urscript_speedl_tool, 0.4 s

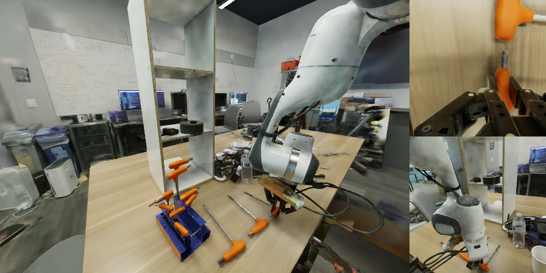R 292 469 463, -8 100 5, -58 -9 81, 20. Camera 501, 0 28 96, 100 1 0

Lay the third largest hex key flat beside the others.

speedl(in_tool([0.001, -0.001, 0.001, -0.01, 0.00, 0.00]), a=5)
rq_move(123)
